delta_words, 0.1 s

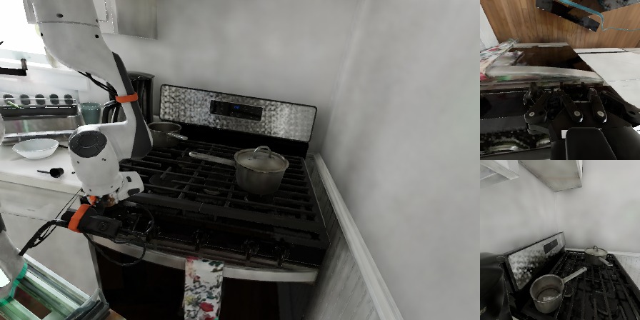R -308 531 563, -5 95 30, -99 -9 13, 48. Camera 462, 5 41 91, 99 -12 0

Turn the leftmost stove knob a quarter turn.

R left 2 up 6 away 1 tipnear 1 tipright 4 close 40
